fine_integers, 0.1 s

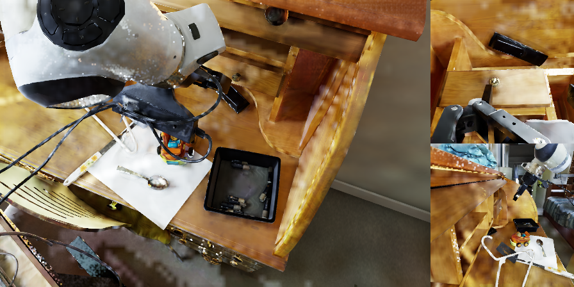R 635 -63 269, 53 14 -83, -26 96 0, 82. Camera 373 -328 700, 35 30 -89, 64 -76 -1
63520,-6287,26864,-3401,25349,1009,8158

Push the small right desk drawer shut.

done
